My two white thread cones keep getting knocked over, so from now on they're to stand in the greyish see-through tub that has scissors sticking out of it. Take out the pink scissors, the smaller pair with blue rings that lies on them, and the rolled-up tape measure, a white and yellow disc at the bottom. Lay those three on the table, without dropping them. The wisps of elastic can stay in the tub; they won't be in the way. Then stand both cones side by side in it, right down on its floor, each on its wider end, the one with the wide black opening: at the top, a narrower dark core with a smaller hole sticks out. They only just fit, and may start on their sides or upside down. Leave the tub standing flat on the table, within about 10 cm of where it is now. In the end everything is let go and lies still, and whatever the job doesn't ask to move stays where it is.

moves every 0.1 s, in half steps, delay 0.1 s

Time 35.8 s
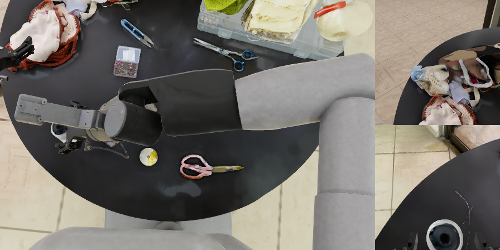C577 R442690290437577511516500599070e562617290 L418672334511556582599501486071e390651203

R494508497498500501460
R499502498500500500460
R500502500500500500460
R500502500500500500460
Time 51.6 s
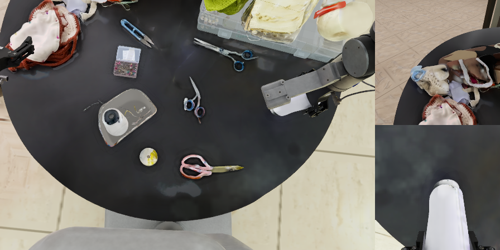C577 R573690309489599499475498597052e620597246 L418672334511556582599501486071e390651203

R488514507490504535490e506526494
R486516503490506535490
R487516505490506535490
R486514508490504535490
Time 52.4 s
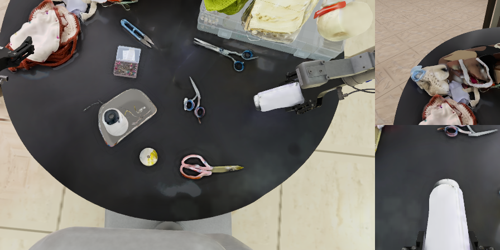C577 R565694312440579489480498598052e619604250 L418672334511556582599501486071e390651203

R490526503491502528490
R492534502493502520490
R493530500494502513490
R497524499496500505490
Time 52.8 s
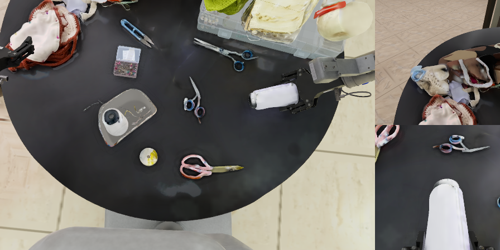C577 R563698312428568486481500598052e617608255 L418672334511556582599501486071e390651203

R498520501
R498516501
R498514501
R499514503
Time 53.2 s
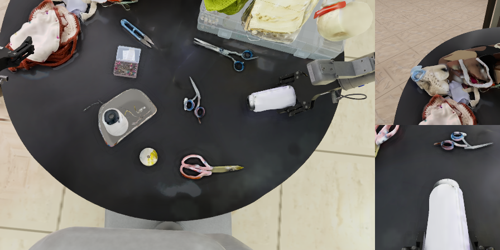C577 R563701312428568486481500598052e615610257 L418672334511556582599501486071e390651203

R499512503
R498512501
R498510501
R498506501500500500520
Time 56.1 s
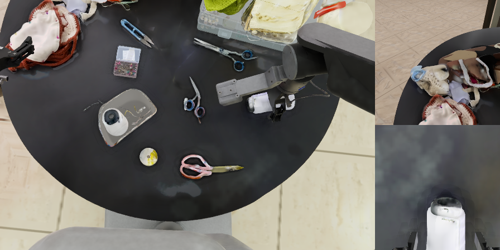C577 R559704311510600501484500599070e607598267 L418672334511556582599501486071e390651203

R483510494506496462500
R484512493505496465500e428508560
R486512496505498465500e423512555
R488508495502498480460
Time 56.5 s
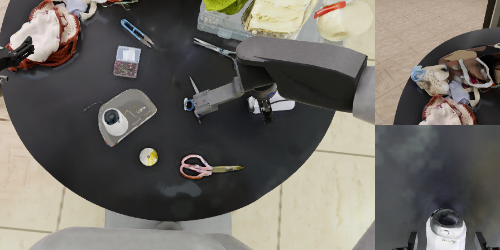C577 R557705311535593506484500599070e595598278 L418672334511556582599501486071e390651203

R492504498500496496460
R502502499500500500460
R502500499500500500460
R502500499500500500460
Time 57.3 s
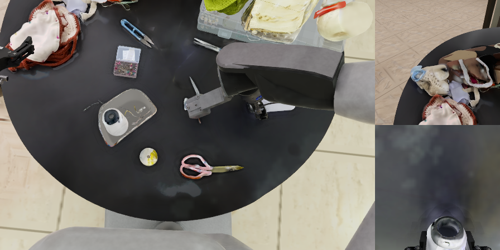C577 R556703310537592507482500598044e591597280 L418672334511556582599501486071e390651203

R499450503
R499468503
R499486503
hold
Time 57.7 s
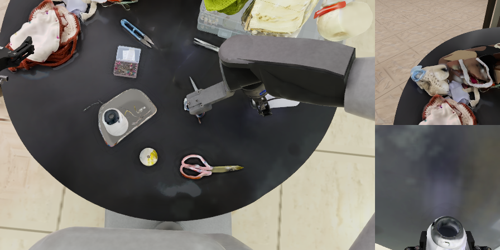C577 R556697311537592507482500598044e592592279 L418672334511556582599501486071e390651203

hold
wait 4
R483472498499500510490
R467442498495500519490
R449412504498502529490
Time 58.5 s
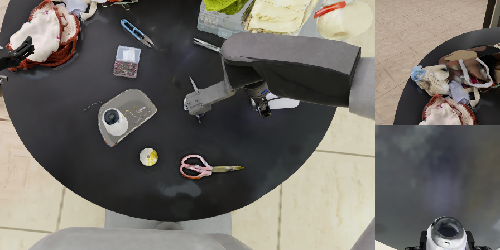C577 R553692309531595504482502598044e595590276 L418672334511556582599501486071e390651203

R443398505498502533490
R436400505499502538490e532458459
R434408506500502539490e526464462
R435422507499502538490
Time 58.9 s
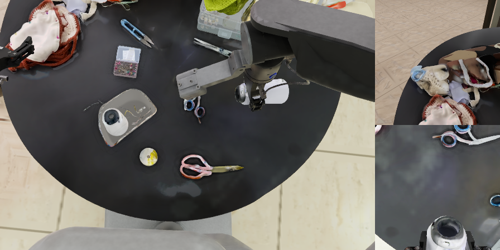C577 R540674308506600500483501599044e601585270 L418672334511556582599501486071e390651203

R434436506499502538490
R435456503497502539490
R436470500495502540490
R435484498495502540490
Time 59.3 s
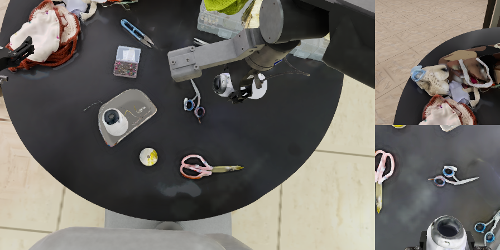C577 R526664308479598497484500599044e605587266 L418672334511556582599501486071e390651203

R435494498495502540490
R436500497494502538490
R436502497492504539490
R435504496492502539490
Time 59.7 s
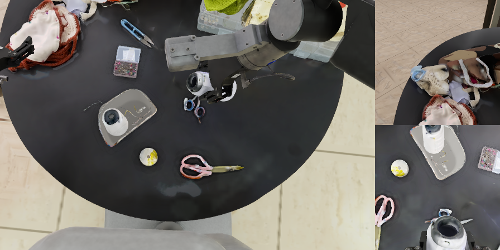C577 R512662307452587494485499599044e608594265 L418672334511556582599501486071e390651203

R438506496494502538490
R436510497494502538490
R435514496491502537490
R437522495491502537490
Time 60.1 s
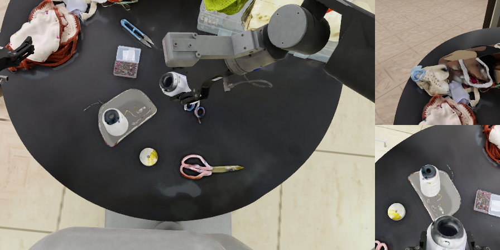C577 R498663306430570491486498599044e609603265 L418672334511556582599501486071e390651203

R436524493491502537490e492568509
R462520494494502522490e495550503
R467520494495502519490
R460516498497502523490
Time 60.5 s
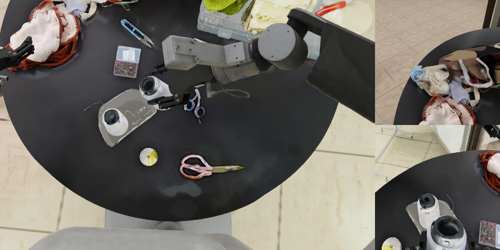C577 R489666306417555490487499599044e608612267 L418672334511556582599501486071e390651203

R460522495494500522490
R475516496496500514490
R479514500497502511490
R479510500497500511490
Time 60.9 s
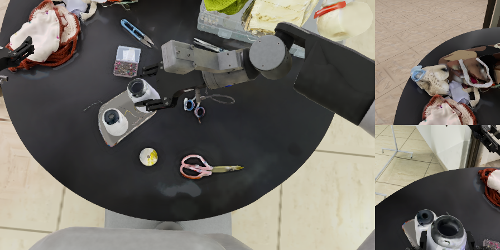C577 R483669305411544489488499599044e606617268 L418672334511556582599501486071e390651203

R480510498497500511490
R483508498498500508490
R487508501500500507490
R487506501500502507490
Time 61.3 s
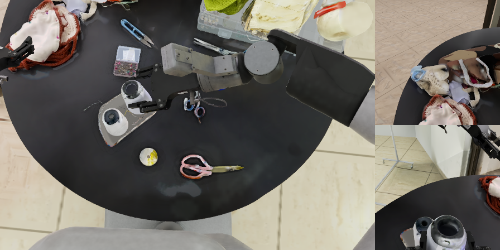C577 R480670305408538488487500599044e604620269 L418672334511556582599501486071e390651203

R488506500499502505490
R488506500499500505490
R489504502
R494502501e496516498
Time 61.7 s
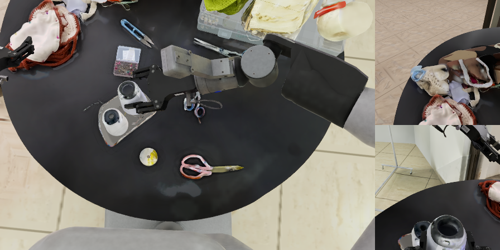C577 R478672304407535489488500599044e603622269 L418672334511556582599501486071e390651203

R496500500e498514497
hold
hold
hold
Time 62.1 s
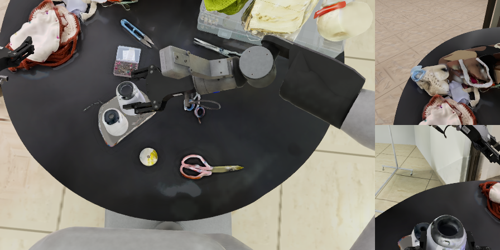C577 R478672304407535489488500599044e603624269 L418672334511556582599501486071e390651203

hold
R499522503
R499544503499500503490
R499556498
R498552497
R498540497
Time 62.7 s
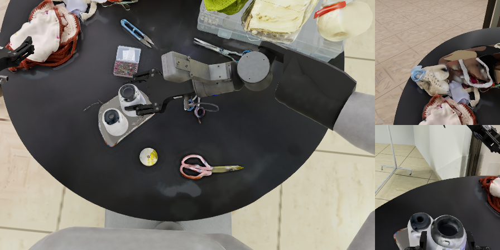C577 R478680305407534489488500599044e601627270 L418672334511556582599501486071e390651203

R499522498
R499518498
R497518499
R499520498
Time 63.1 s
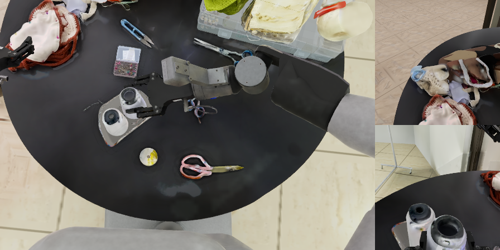C577 R477684305407534489488500599044e600630270 L418672334511556582599501486071e390651203

R499516498e497516495
R499514498e497516495
R497512499
R497512499
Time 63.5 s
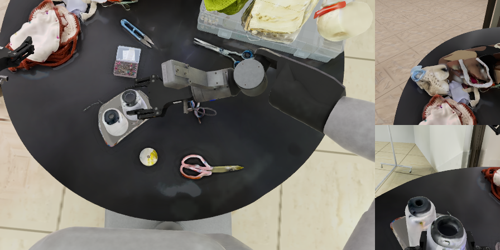C577 R477687305407534489488500599044e599632269 L418672334511556582599501486071e390651203

R499512498
R499508498
R499504498
hold
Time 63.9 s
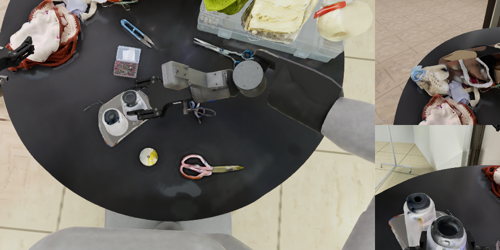C577 R477688305407534489488500599044e599633269 L418672334511556582599501486071e390651203

hold
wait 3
R501502497500500500521
R501502497500500500521
R500502500500500500519
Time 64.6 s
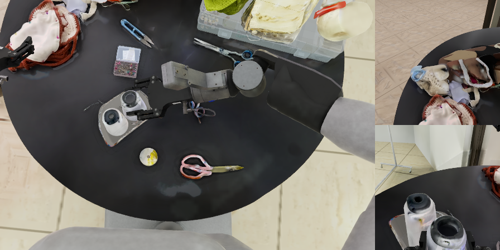C577 R477689305407534488488501599059e598633269 L418672334511556582599501486071e390651203

R499498503500500500505
hold
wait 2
R521484504
R545472506
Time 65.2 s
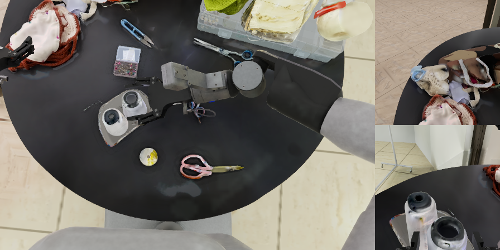C577 R478688304407534488487501599064e600632268 L418672334511556582599501486071e390651203

R562466511
R566464511
R546472508
R545474506
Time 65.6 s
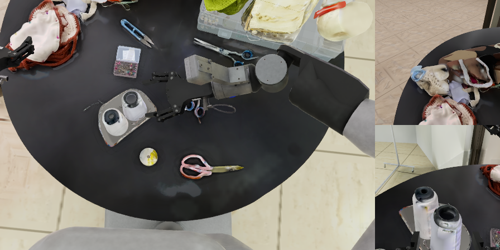C577 R490682306407534488488501599064e606627264 L418672334511556582599501486071e390651203

R548472500
R551474505e529490467
R537480504e520498475
R529488502
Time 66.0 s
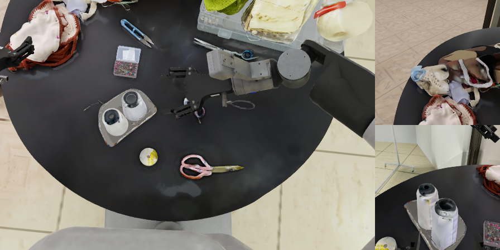C577 R498677307407534488488500599064e611625260 L418672334511556582599501486071e390651203

R527490498
R525490499
R519490501
R514490501
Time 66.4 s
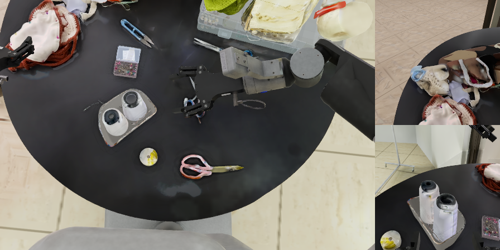C577 R502676306407534488488501599064e613624257 L418672334511556582599501486071e390651203

R513492499
R512492500
R512492500
R512492500
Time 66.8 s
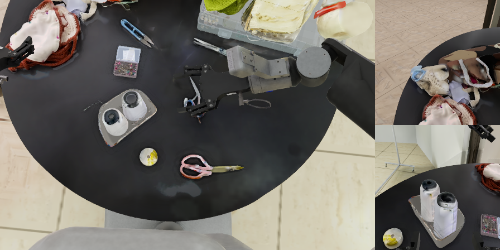C577 R504674306407534488488501599064e614623256 L418672334511556582599501486071e390651203

R512494500
R505496501
hold
hold
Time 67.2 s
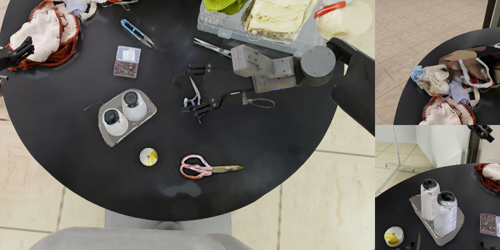C577 R506674306407534488488501599064e614622255 L418672334511556582599501486071e390651203

hold
hold
hold
hold
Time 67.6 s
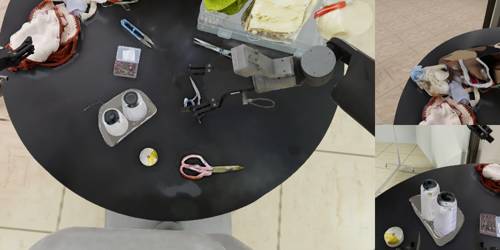C577 R506674306407534488488501599064e614622255 L418672334511556582599501486071e390651203

hold
hold
hold
hold
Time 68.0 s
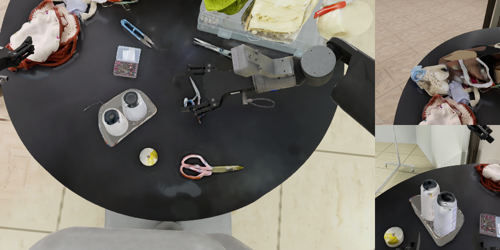C577 R506674306407534488488501599064e614622255 L418672334511556582599501486071e390651203

hold
hold
hold
hold
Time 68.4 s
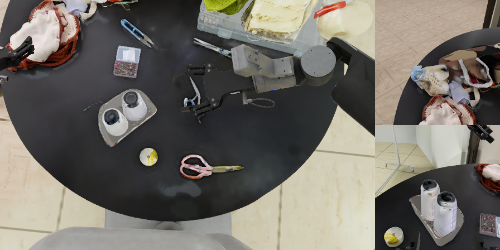C577 R506674306407534488488501599064e614622255 L418672334511556582599501486071e390651203

done
